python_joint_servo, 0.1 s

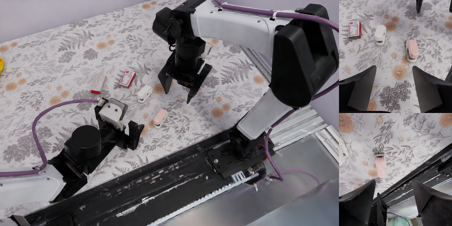R joints 20 85 64 -71 0 73, 208 -191 116, -1 -1 -100, -79 -61 1, 69. L joints -65 90 21 53 -10 -6, 196 -31 86, 58 -77 -26, -80 -60 1, 69. Camera -124 -12 690, 43 -19 -88, -41 -91 0
right.servo_j([0.344, 1.490, 1.125, -1.231, -0.006, 1.268])
right.gripper.move(0.069)
left.servo_j([-1.126, 1.576, 0.370, 0.924, -0.181, -0.097])
left.gripper.move(0.069)

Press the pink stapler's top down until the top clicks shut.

right.servo_j([0.337, 1.485, 1.131, -1.222, -0.003, 1.269])
right.gripper.move(0.070)
left.servo_j([-1.126, 1.576, 0.371, 0.934, -0.182, -0.099])
left.gripper.move(0.070)
